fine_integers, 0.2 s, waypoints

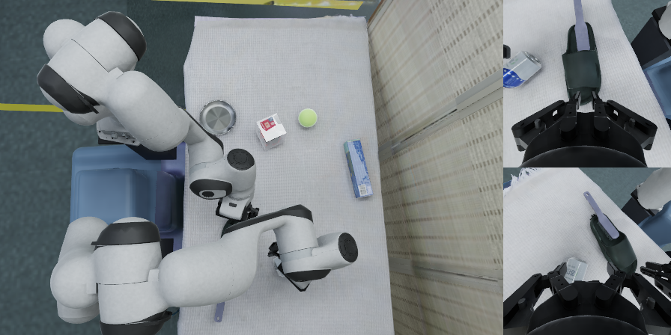R 511 -260 122, -42 -18 -89, -69 71 18, 84. L 376 -111 86, -6 -40 -92, -95 30 -7, 23. Camera 426 -173 1243, 0 19 -98, 100 -1 -1
51121,-25968,12161,10539,-24507,36,8412,37622,-11091,8552,16589,-22832,4221,2323

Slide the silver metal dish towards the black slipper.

56189,-25650,12517,8023,-23904,996,8410,36349,-6208,9962,15693,-24071,3725,2345
